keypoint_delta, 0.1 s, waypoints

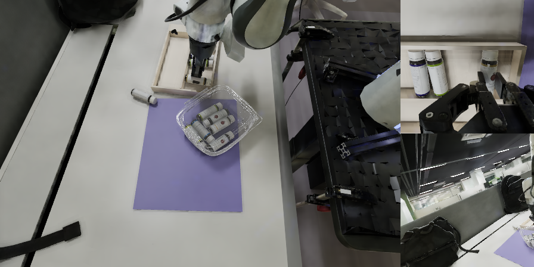R -10 528 460, -10 99 3, -16 1 -99, 22. Camera 566, 0 89 45, 100 0 0

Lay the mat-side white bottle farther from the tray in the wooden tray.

R483509505521502472529501514
